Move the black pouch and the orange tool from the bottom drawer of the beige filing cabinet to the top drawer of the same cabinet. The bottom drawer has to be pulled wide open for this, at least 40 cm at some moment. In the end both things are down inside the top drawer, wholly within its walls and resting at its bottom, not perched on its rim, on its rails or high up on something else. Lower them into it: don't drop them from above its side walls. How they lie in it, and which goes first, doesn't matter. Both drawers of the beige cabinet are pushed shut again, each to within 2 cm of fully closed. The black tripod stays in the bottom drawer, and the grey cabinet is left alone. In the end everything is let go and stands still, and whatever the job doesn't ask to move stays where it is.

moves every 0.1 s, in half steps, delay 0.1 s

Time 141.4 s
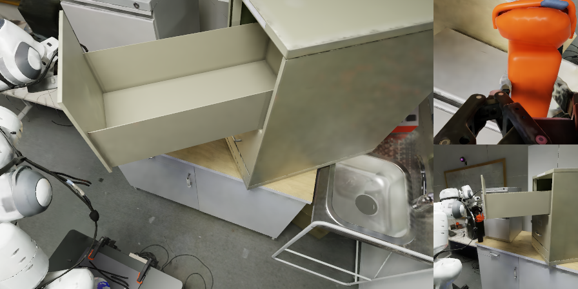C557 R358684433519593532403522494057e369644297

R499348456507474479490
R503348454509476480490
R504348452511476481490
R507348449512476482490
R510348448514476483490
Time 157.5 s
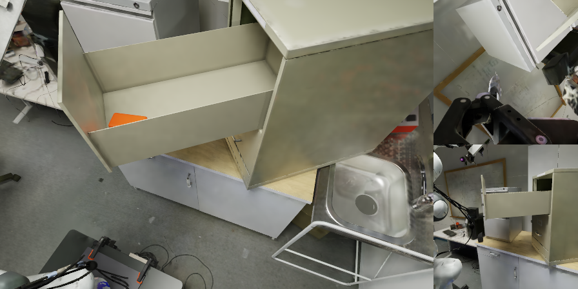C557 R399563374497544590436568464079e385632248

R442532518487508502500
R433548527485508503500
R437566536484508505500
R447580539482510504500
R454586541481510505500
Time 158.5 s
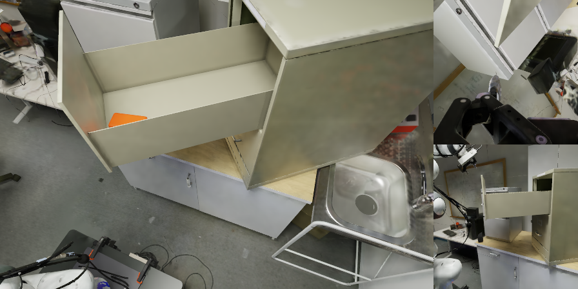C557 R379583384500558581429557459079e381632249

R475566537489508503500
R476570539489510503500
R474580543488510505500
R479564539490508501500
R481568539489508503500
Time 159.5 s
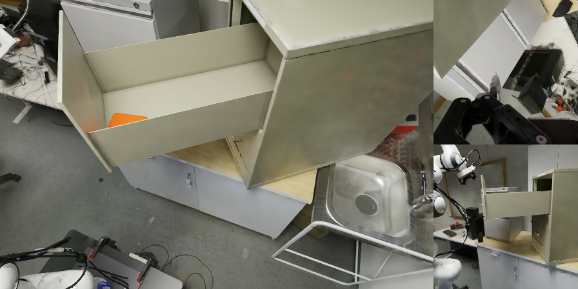C557 R369608396502570571421545458079e378631252

R479580546488510505500
R485564540491508504500
R486566542492510502500
R485570544491510504500
R481578547491512504500
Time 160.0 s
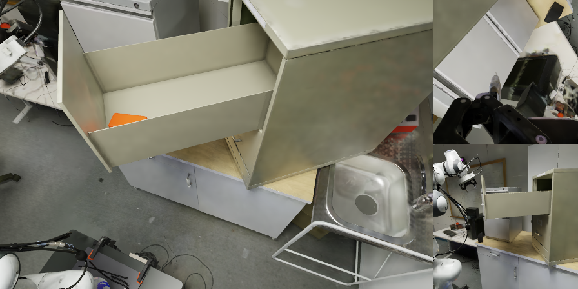C557 R365621402503575566417539459079e377631256

R485564540492508502500
R488566543492510502500
R488570543491510504500
R486578547490512506500
R488564542493508505500
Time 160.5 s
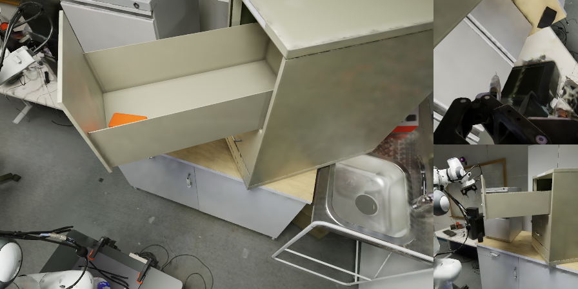C557 R361635408504580561414533462079e376632261

R489568544493508505500
R488572546493510505500
R487580548492512507500
R488566542494510503500
R489568544494508503500
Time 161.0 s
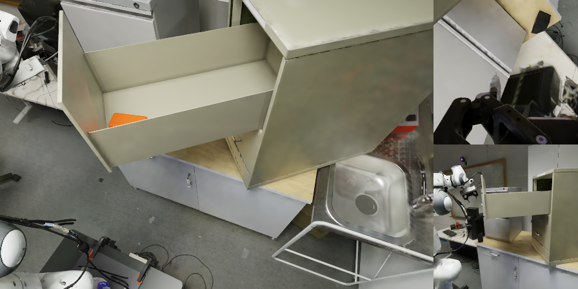C557 R358648415504583556410527465079e375632267

R489572544493510505500
R487580548492510507500
R491566541493508505500
R489568544493510505500
R488572543493510505500
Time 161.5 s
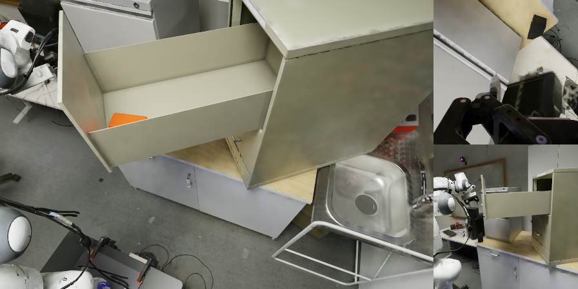C557 R356661421504586551408522469079e374634274

R485578549492510507500
R488564543494508503500
R487566545493510505500
R486570547493510505500
R485576551492512507500
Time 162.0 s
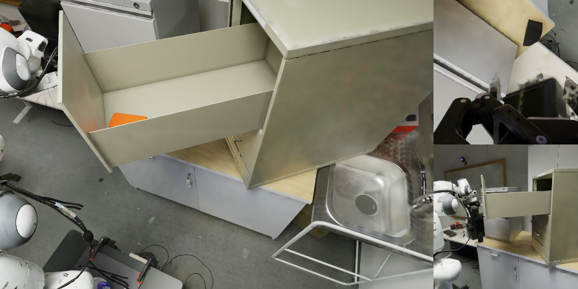C557 R353675427503589546405517474079e373636281

R488560546494508506500
R486562550494508506500
R484566550494510506500
R480574553493510508500
R482560545493508508500
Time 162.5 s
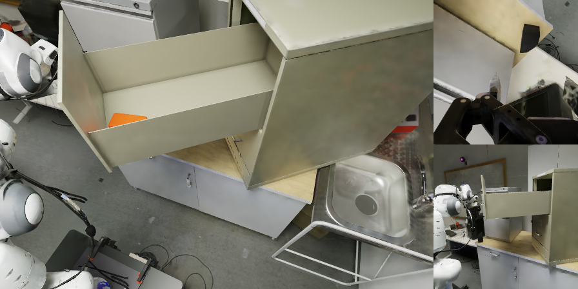C557 R351688433503591541403513479079e372639288

R481566547493508508500
R480568548492508510500
R476578551492510510500
R478564545494508511500
R477568546494508511500
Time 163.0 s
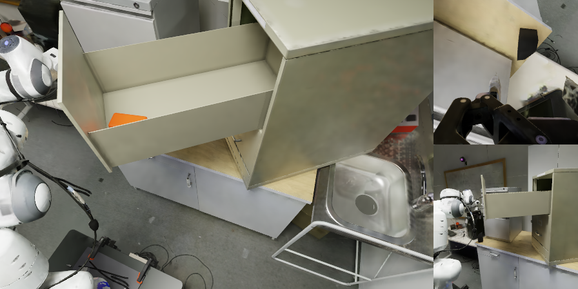C557 R348702439502593537402509484079e371643297

R475570546494508511500
R472578546493508512500
R475564541494506511500
R479570543494506511500
R480574544495504509500
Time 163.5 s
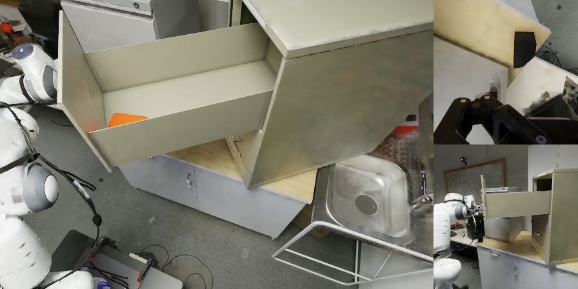C557 R346715444500594533401505488079e371649304

R479578546497504510500
R482568540498504508500
R483562539499502506500
R486552533499502506500
R488544530
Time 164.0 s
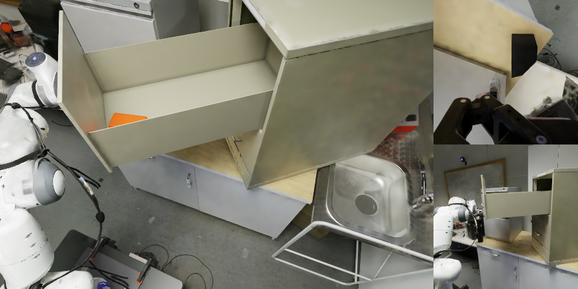C557 R344728449499595532401502490079e370654311

R489538528
R490534526
R492528523
R491524520
R491522520
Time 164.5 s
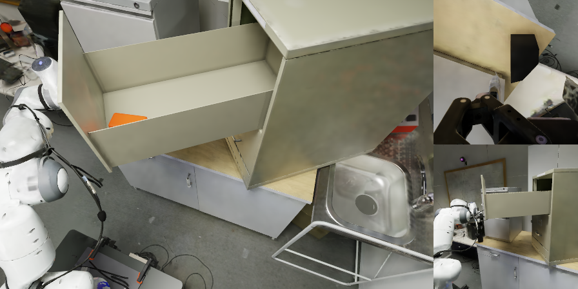C557 R344734451499595532400502490079e370657314

R494522519
R494522519
R494520519
R493514517
R494508515
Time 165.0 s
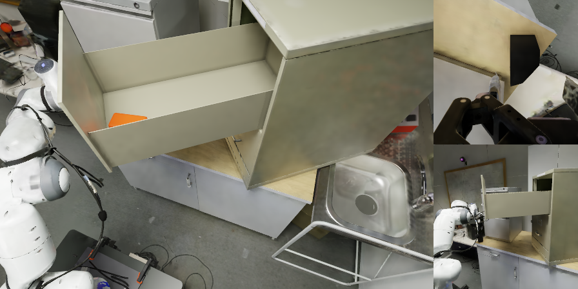C557 R343737452498595531400501490079e369658315

R495506513
R495504513
R495504513
R494506511
R496506507
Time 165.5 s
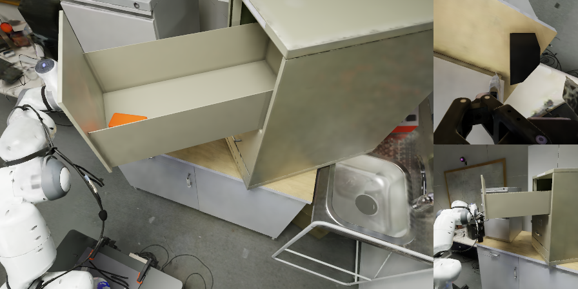C557 R343737453498595532400501490079e369659316

R498504504
hold
hold
R498496495
R498498495
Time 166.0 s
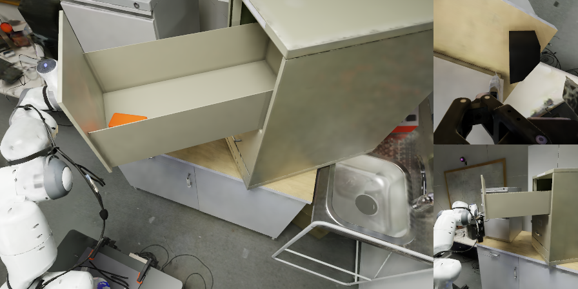C557 R343738454497595532400500491079e369661317

R499500493
R501500494
R501500494
R501500494
R501500494
R500522504
R500544516
R499570527
R497582535
R497578542
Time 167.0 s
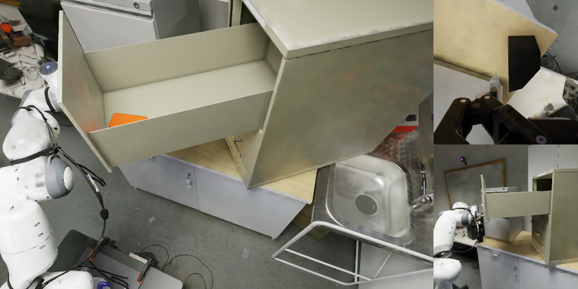C557 R343745454497596529400500491079e369663319

R496566544
R499550543507500499500
R499538538508500498500
R501528535508498498500
R501520530506498497500
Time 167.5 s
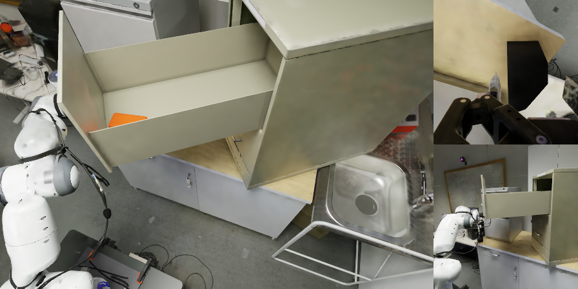C557 R342756457496596529400499491079e369669323

R501516530506498497500
R502516529506498497500
R502518529506498497500
R502520526506498497500
R502520526506498497500
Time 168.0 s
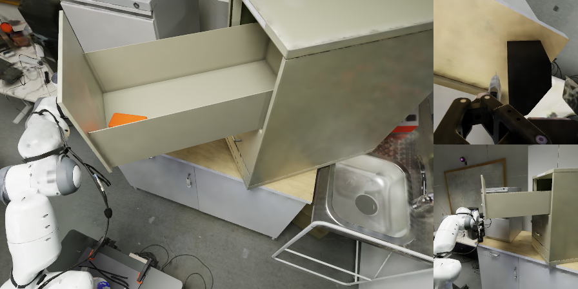C557 R342759459496596529400499491079e369672325

R502514526506498497500
R503508524506498497500
R501504523507498495500
R502502522507498495500
R503502520507498495460
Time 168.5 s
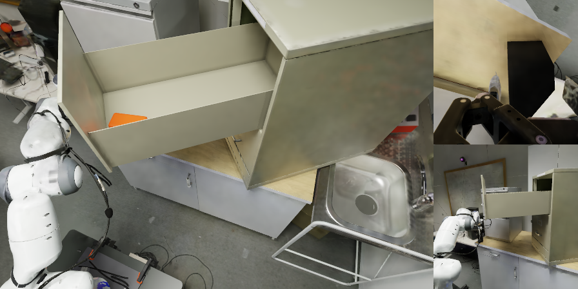C557 R342760460496596529400498491079e368673326

R503502520507498495460
R502502517506498497460
R500502512504498497460
R502504505502500496460
R503506504501500498460
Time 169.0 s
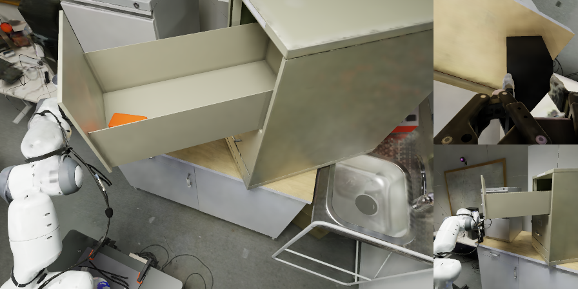C557 R342760462497595531400500490050e368674326

R502506501501500498460
R502506501500500500460
R503506499
R503506499
R503506499
R503506499
R503506499
R503506499
R503506499
R504506497
R504506497
R504506497
R504506497
R504506497
R504506497
R504506497
R504506497
R504506497
R504506497
R502456496
R502408496
R507362483500500500490
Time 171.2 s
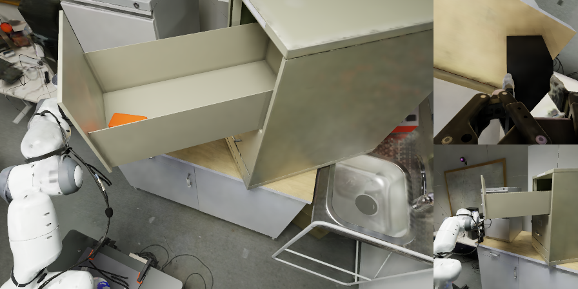C557 R342758463497595532400500490050e368673325

R508326465499500497490
R505354457
R509352439497500496490
R511354426499500497490
R514346409
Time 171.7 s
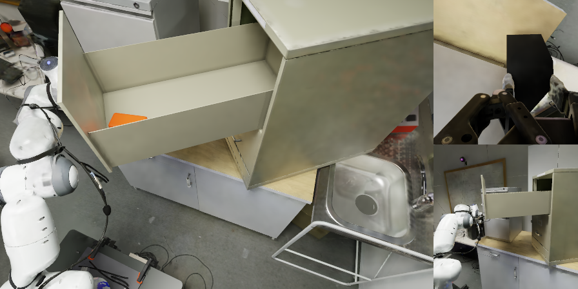C557 R344735462499593536400502491050e369666320

R512382415
R515376406497502496490
R519372399497502496490
R523356392500502496490
R520386406
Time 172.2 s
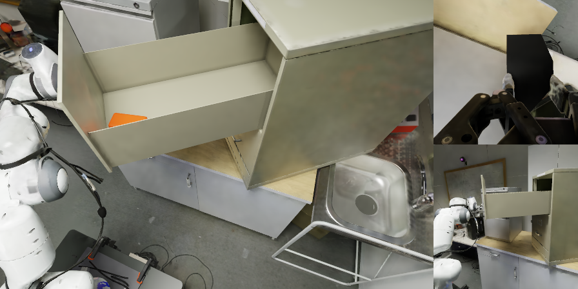C557 R346713453500592538400504492050e370654311

R521380400501500498490
R520378397504500497490
R523364392505498498490
R516394404
R517388400504496497490
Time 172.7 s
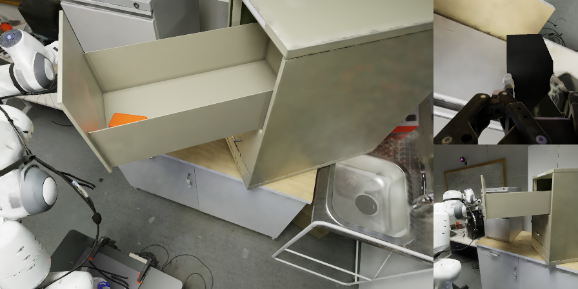C557 R350690444502590543400505493050e372644298

R516382397507492499490
R517366391510492499490
R510398403506492501490
R508392399506492501490
R506388398508490502490
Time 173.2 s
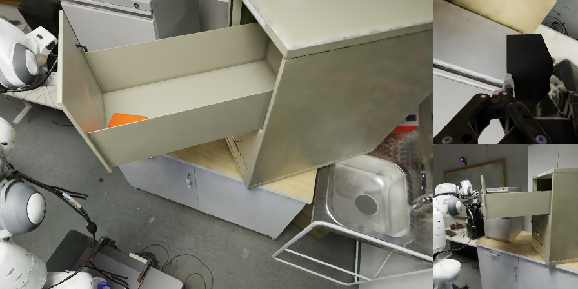C557 R355669434502586551401507492050e374637285

R509374393512488502490
R512360388515488502490
R506400403509490500490
R504400402509490500490
R503398403511488501490
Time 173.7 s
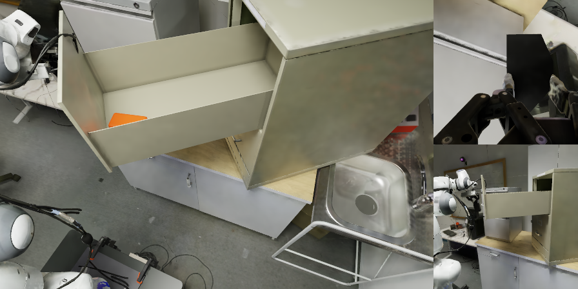C557 R358646423500580560401508490050e375633272

R508380399515488502490
R513366393518488501490
R515358390518488501490
R513356389518486501490
R515356394521486500490
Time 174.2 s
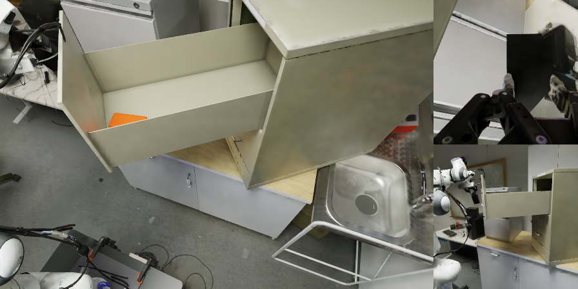C557 R363621411497571570401509487050e376632260

R517356400521486500490
R519360403521486500490
R523360405520486497490
R529362406520486497490
R535362407520486497490
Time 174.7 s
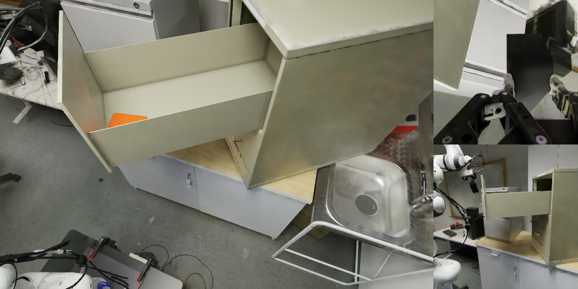C557 R370594398494559581402512484050e378631252

R545366411520486497490
R553370413520488497490
R567382416520488497490
R578390420520488497490
R580418434515488497490
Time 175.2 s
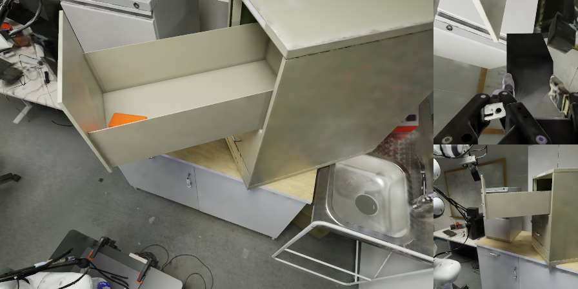C557 R385571385491546588403515483050e380632250

R577442447511488497490
R569460458507488495490
R544472470505490496490
R543484476504490497490
R548494479502490496490
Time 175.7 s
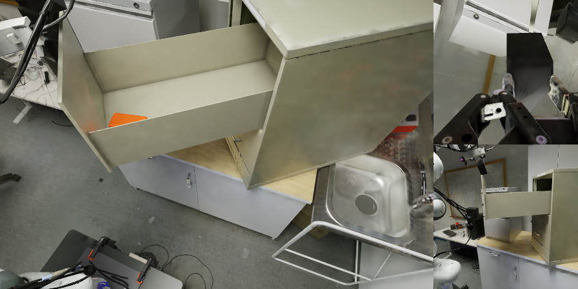C557 R402564380491541591403518482050e384632251

R562500479502490496490
R548498479501490498490
R549504477503490499490
R551508478503490499490
R558514477503488499490
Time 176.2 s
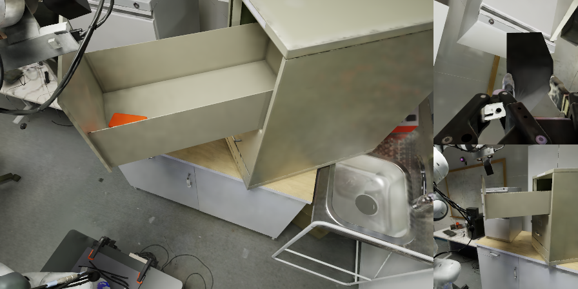C557 R417566379490540591404519481050e386632253

R544512478503490499490
R544522478502488501490
R544530478504486502490
R551540478504486502490
R539534478504486502490
